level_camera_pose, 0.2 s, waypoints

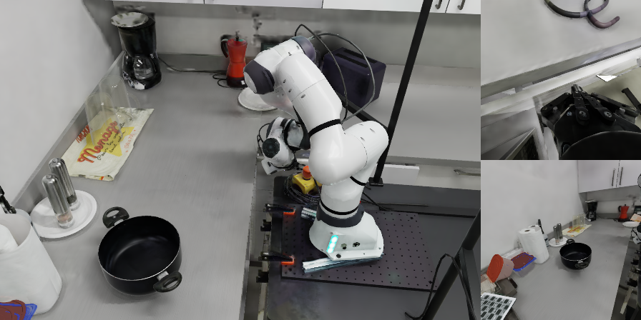R 236 1178 1355, 38 75 54, 87 -9 -48, 0. Camera 1108, 0 64 77, 100 0 0
R559794589538575554587491452000

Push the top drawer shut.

R558801597526576560596489472000
